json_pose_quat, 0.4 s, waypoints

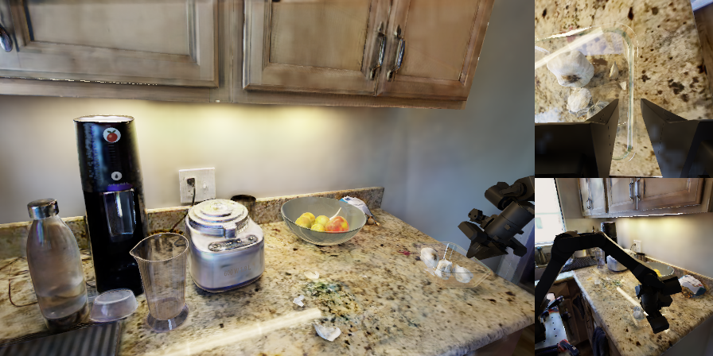R 421 -142 66, 29 21 -93, -27 -92 -29, 24. Camera 20 698 502, 88 -36 -31, -36 -93 5
{"arm": {"position": [0.421, -0.142, 0.066], "rotation": [0.131, -0.970, 0.158, -0.126], "gripper": 0.024}}

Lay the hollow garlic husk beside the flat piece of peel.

{"arm": {"position": [0.409, -0.149, 0.100], "rotation": [0.129, -0.971, 0.159, -0.122]}}
